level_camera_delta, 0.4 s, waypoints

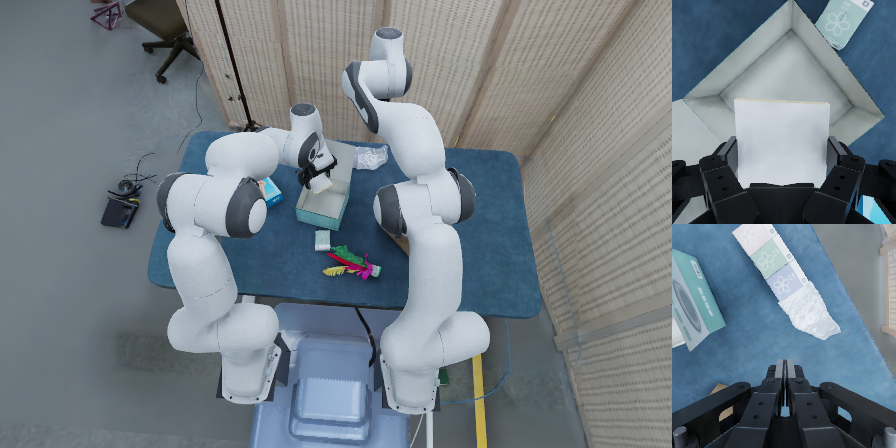R 136 962 897, -1 100 0, 60 1 80, 1. L -61 1100 747, 8 99 -6, -83 4 -55, 68. Camera 1255, 0 89 46, 100 0 0

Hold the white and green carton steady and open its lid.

R504501504500498499499 L509507481505507507460
